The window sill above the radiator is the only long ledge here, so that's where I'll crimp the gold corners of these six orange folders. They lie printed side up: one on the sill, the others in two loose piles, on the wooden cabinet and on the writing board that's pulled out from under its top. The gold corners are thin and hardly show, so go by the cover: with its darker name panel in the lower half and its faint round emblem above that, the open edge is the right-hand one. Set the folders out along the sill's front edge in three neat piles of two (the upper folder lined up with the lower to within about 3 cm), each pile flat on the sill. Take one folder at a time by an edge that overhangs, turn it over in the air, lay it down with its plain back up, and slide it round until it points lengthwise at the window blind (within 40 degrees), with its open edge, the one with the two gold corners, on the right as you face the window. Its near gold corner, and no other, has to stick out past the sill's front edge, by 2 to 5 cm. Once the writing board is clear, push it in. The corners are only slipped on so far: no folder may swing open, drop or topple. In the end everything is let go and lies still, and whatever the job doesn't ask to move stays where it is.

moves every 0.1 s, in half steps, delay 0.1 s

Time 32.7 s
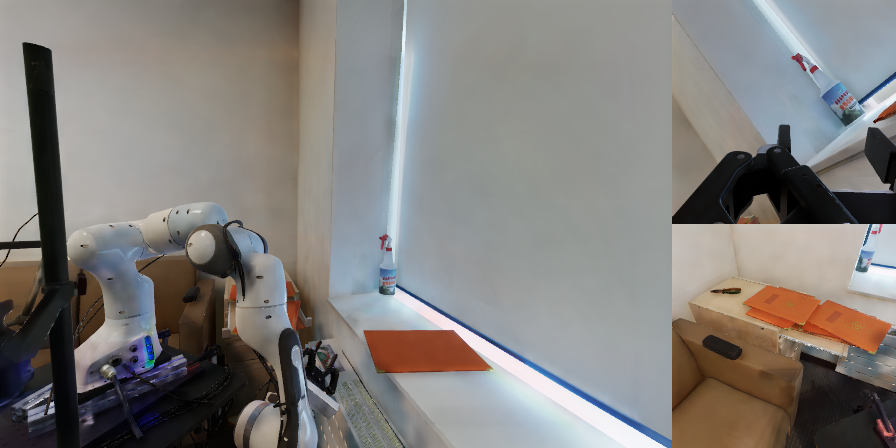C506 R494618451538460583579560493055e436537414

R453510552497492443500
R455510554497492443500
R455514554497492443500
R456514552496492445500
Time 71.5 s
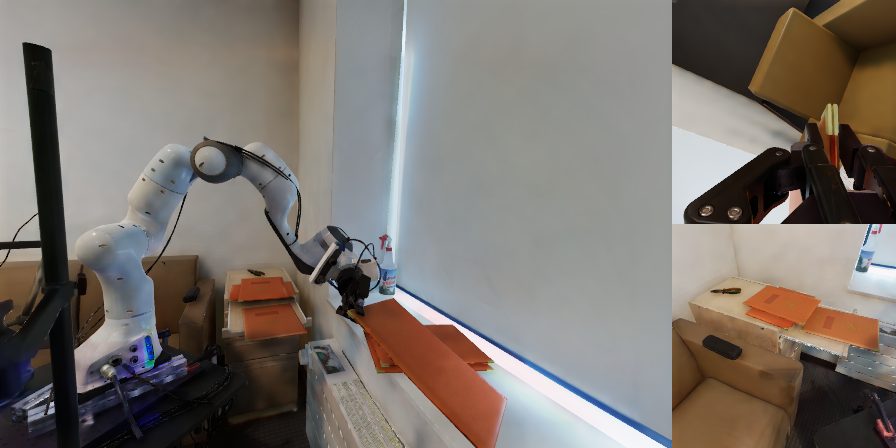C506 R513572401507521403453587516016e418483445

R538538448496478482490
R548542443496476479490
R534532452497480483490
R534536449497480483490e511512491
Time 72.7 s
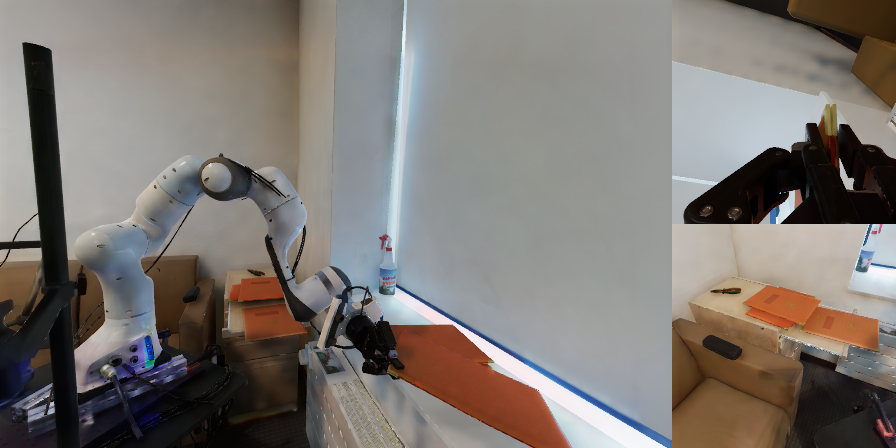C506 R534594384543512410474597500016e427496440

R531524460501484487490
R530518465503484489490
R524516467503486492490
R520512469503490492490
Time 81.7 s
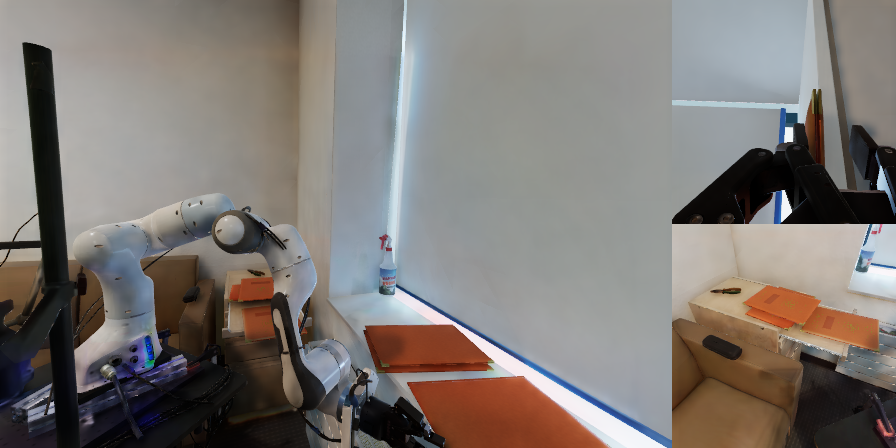C506 R554627373580499441501600499034e439529433

R490494507
R490494507
R493496504
R494498500
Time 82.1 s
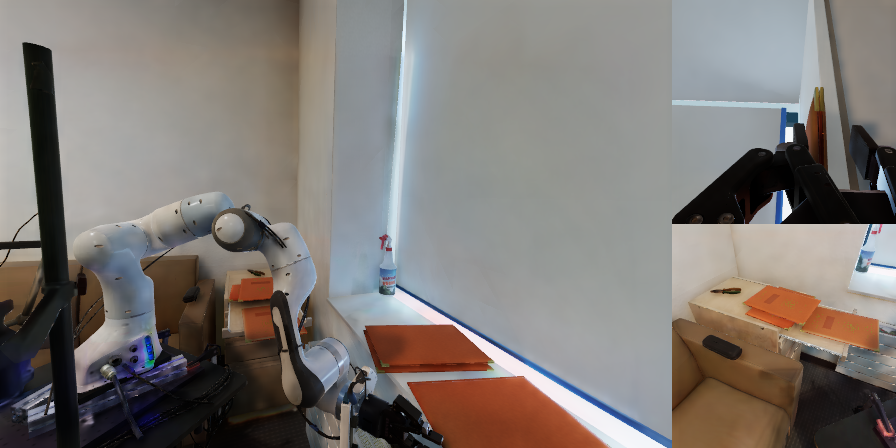C506 R553626374580499441501600499034e439528434

R497500497
R499500496
hold
hold
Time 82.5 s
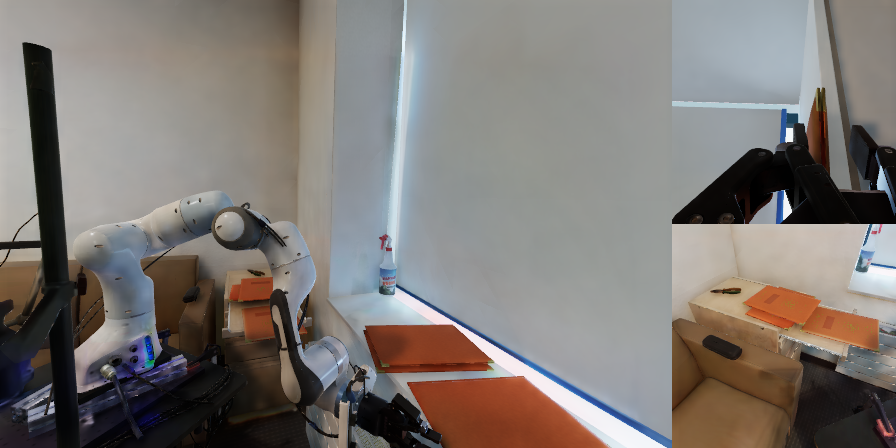C506 R553626374580499440500600499034e439527434

hold
hold
hold
R484500524503506514521
R466498548509512528521
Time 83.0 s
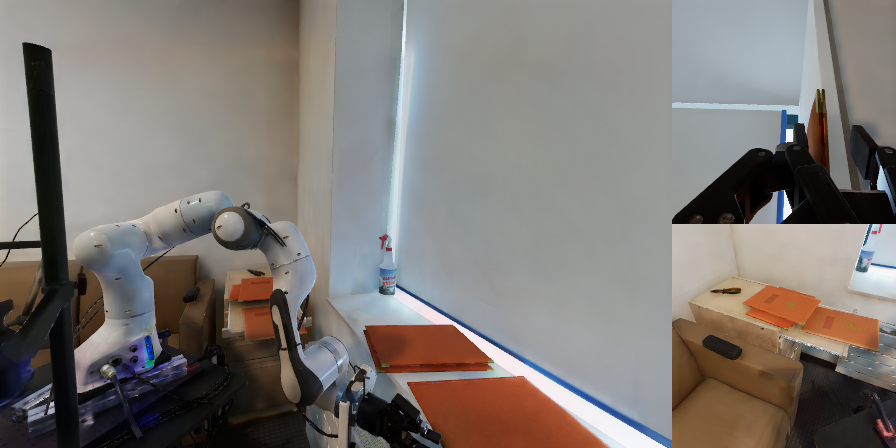C506 R552626374580499439500600499035e438526434

R466498551509512528518
R459492564513510532509
R449494568516510538500
R452498554514510534500
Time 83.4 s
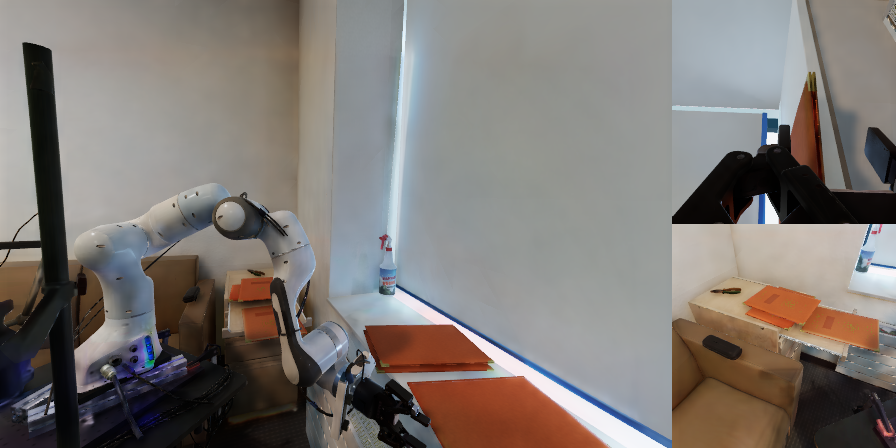C506 R548626382575511435488599503055e437519437

R448498558514508537500
R445502564517508540500
R451504555514506534500
R449502560516506535500
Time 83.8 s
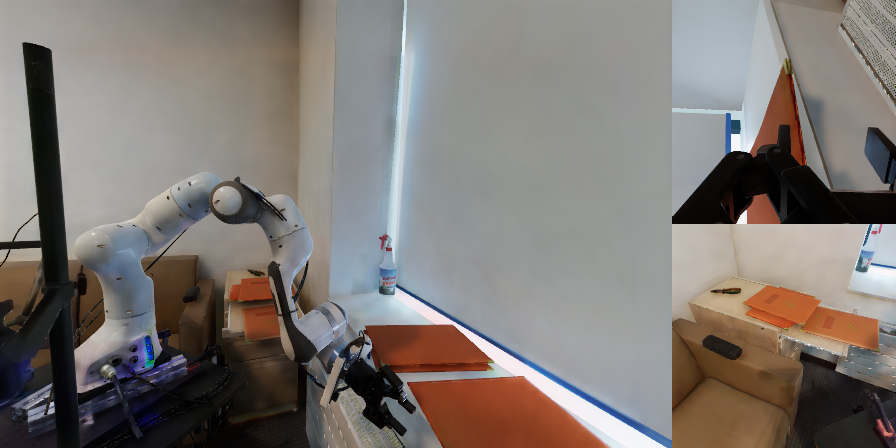C506 R541627393566531432469594512055e434509439

R445504564517506537500
R452504557516504532500
R449504560517504534500
R445506564518504535500
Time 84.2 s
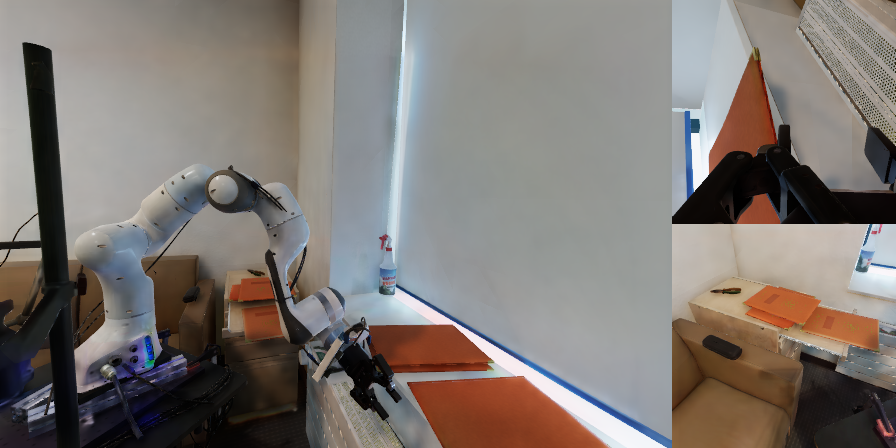C506 R534628403557547432454586521055e431502440

R451506555516504532500
R449506557517502534500
R445508558520504537500
R452506548520504531500
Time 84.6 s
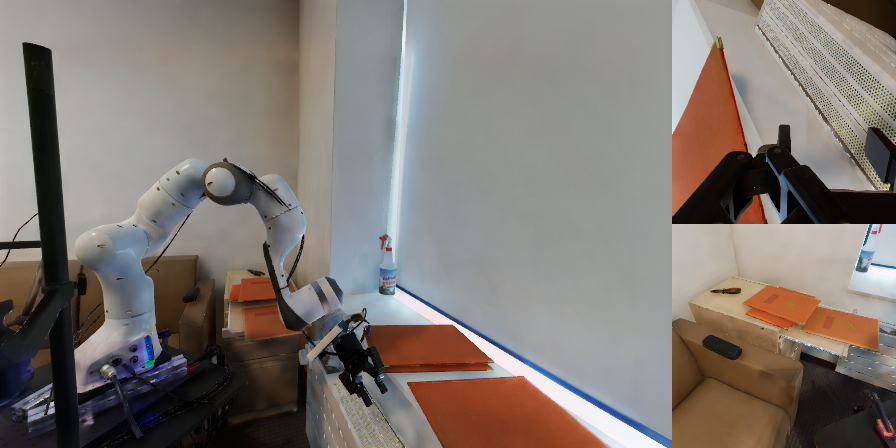C506 R527630412547559435442576527055e428497441

R449506551521504532500
R446508554523502534500e482472490
R456508544520502528500e486478492
R455508548521502530500
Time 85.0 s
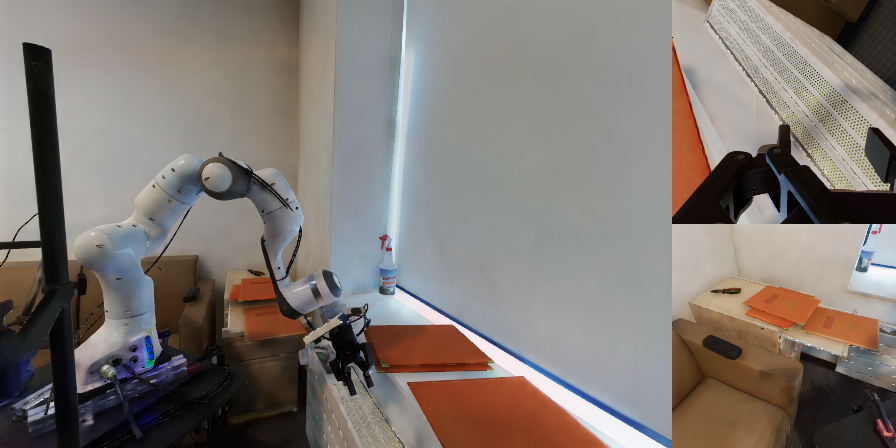C506 R518632421533572439430562536055e426494440

R449508554523504534500
R458508545520502528500
R458506545521502530500
R452506545523504531500
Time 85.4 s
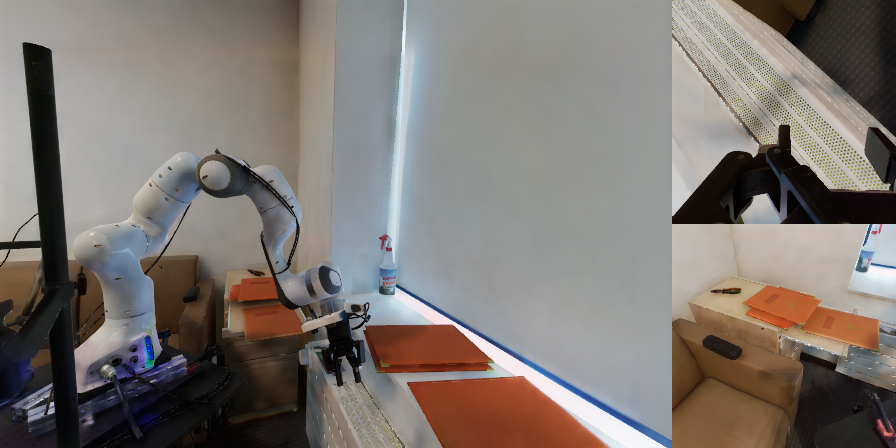C506 R510635431519583447422545542055e425492439

R459504533518504527500
R455504537518504530500
R449504543520506531500
R460502534517504525500
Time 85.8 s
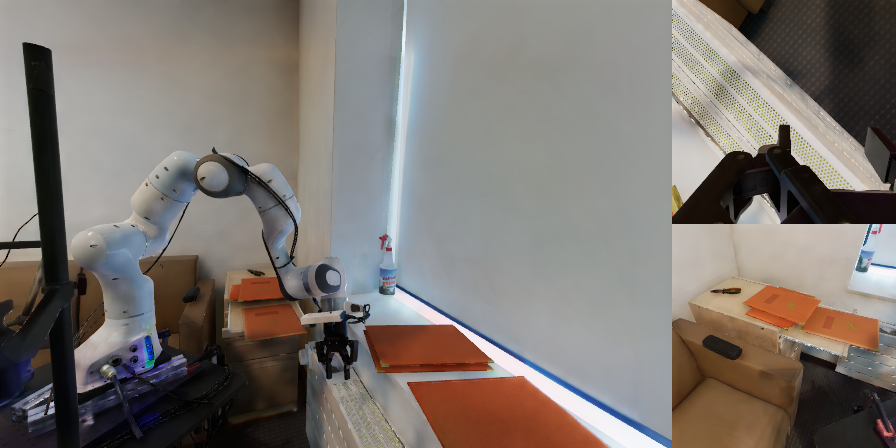C506 R502637439504590456416527548055e424491437

R460504537520504528500
R453508541521506532500
R466508528518506527500
R465512535520506528500
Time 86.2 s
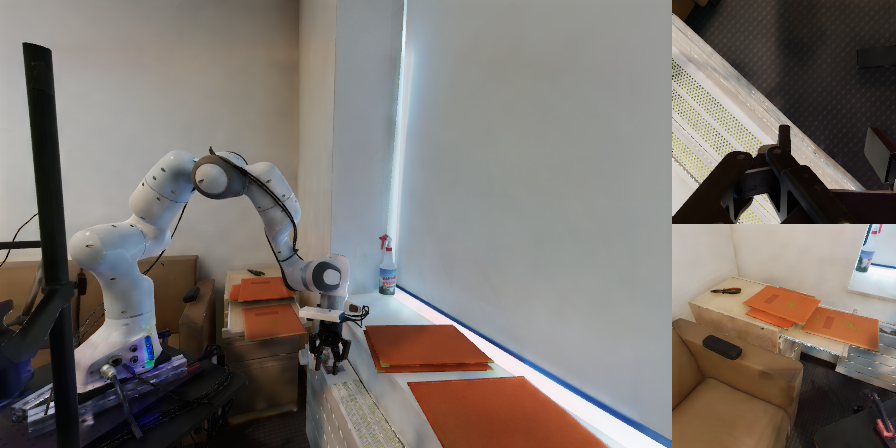C506 R493637447488593465414508551055e424491435

R462518541524506532500e517526480
R476518533520506525500e517526486
R477518537523506528500
R470518544526508531500
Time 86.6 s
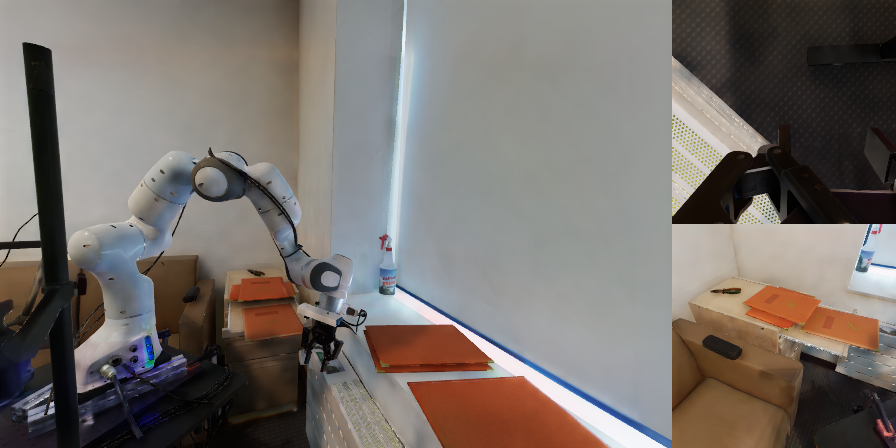C506 R483638454471593475415488552055e425492432

R485516533521508524500
R482518535523508525500
R473518541526508531500
R463520551530510538500
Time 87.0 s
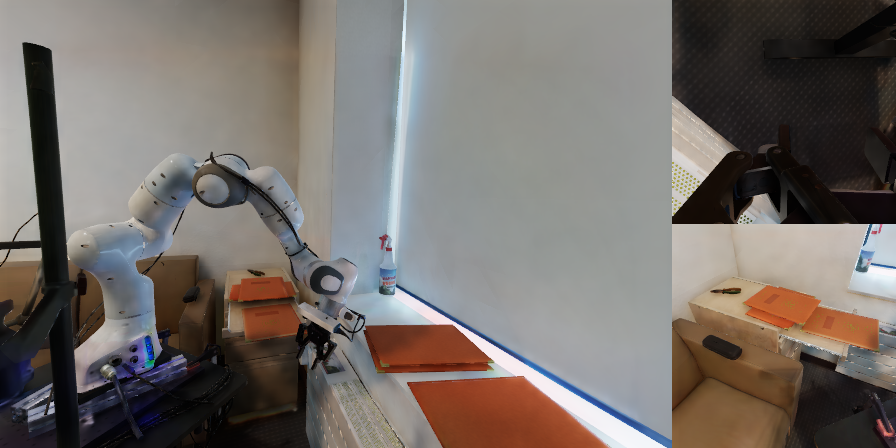C506 R475639460459590485419471551055e427495430

R459522558533510541500
R459524558535510541500
R458526559535512541500
R459526558535512541500e535588476
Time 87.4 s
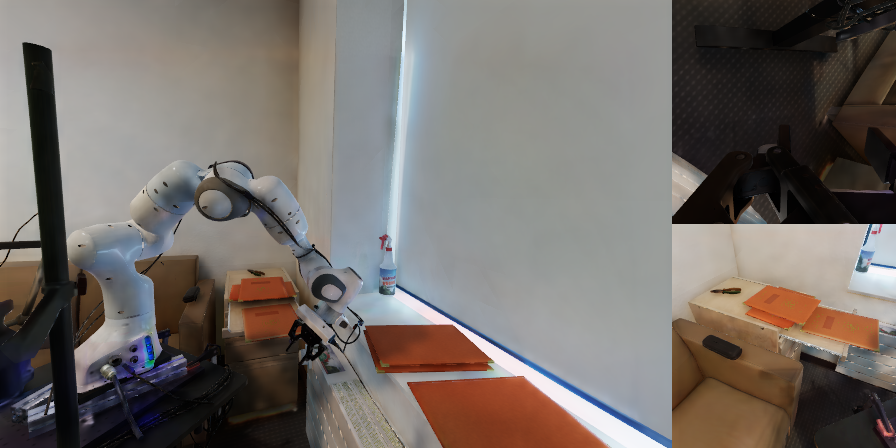C506 R464640470440580499429447547055e430502427

R458526557534512542500e535594479
R458526557534512542500
R458526559534512542500
R458528559534514542500
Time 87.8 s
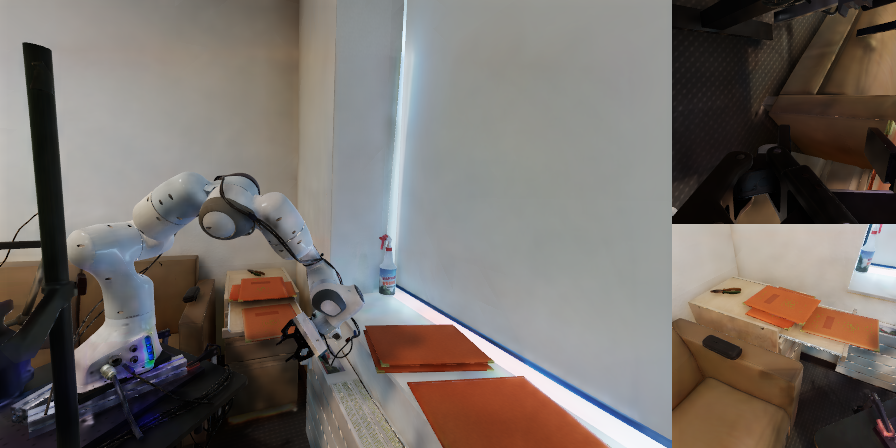C506 R453641479423563513445425538055e434511425

R459528558535514544500
R458530557535514544500
R458530557534516542500
R456532558534516542500
